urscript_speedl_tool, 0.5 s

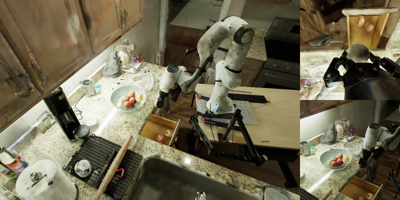R 77 897 866, -17 98 11, -43 2 -90, 82. Camera 1027, 0 70 71, 100 0 0

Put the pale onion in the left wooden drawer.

speedl(in_tool([0.033, 0.040, 0.248, -0.01, 0.26, -0.01]), a=5)
rq_move(133)
